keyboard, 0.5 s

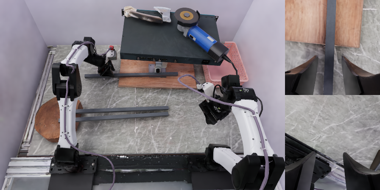R 318 808 382, -20 95 26, 80 1 60, 49. L -147 897 699, 80 59 4, 7 -2 -100, 42. Camera 958, 2 85 52, 100 -2 0

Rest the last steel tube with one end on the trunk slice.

R> x1 L> s1
